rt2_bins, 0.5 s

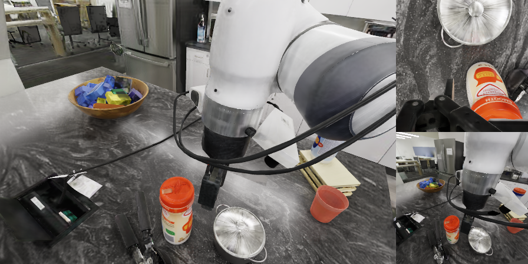R 485 343 184, 4 1 -100, -23 97 0, 83. Camera 383 597 526, 41 -70 -59, -84 -54 6

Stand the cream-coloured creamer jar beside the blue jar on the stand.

0 160 141 145 128 128 128 1
